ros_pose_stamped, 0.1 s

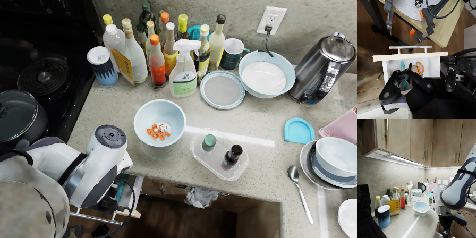R 276 206 30, -43 15 -89, -41 85 34, 78. Camera 364 -84 805, 35 29 -89, 65 -76 1
pose: {position: {x: 0.2756, y: 0.2060, z: 0.0296}, orientation: {x: 0.246, y: -0.941, z: -0.130, w: 0.192}}
gripper: {position: 0.0775}

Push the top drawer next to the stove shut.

pose: {position: {x: 0.2536, y: 0.1687, z: 0.0053}, orientation: {x: 0.245, y: -0.939, z: -0.146, w: 0.195}}
gripper: {position: 0.0608}
